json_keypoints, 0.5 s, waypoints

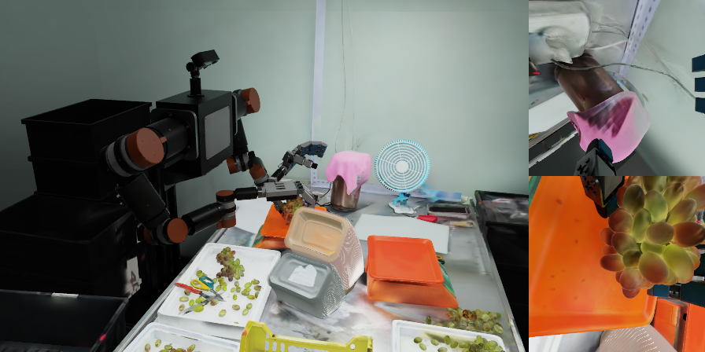R 421 -31 158, 11 12 -99, -99 15 -9, 59, tips -100 -50 145, -114 -134 143, -86 -148 140, -51 -150 132. L 388 476 200, 92 -2 -39, 1 100 -2, 144, tips -105 36 147, -157 205 127, -127 221 126, -94 234 127. Camera 900 -1678 935, -32 88 -34, 94 34 0
{"right": {"points": [408.5, -46.2, 276.7, 460.2, -37.2, 161.8, 382.6, -25.7, 154.7], "thumb": [-99.6, -49.9, 144.7], "index": [-114.5, -133.5, 143.4], "middle": [-86.1, -147.9, 139.8], "ring": [-51.1, -150.2, 132.0]}, "left": {"points": [277.8, 478.1, 246.6, 389.3, 558.2, 198.6, 387.6, 393.9, 201.8], "thumb": [-104.5, 35.6, 147.0], "index": [-157.0, 204.8, 126.9], "middle": [-126.7, 221.3, 126.2], "ring": [-94.4, 234.1, 126.9]}}

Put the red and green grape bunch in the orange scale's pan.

{"right": {"points": [409.3, -45.7, 257.4, 458.8, -36.8, 142.0, 383.4, -24.9, 135.9], "thumb": [-99.5, -50.5, 144.4], "index": [-114.8, -134.0, 143.5], "middle": [-86.6, -148.6, 140.0], "ring": [-50.9, -149.9, 131.8]}, "left": {"points": [277.8, 478.1, 246.6, 389.3, 558.3, 198.6, 387.6, 393.8, 201.8], "thumb": [-104.6, 35.6, 147.0], "ring": [-94.6, 234.5, 126.7]}}
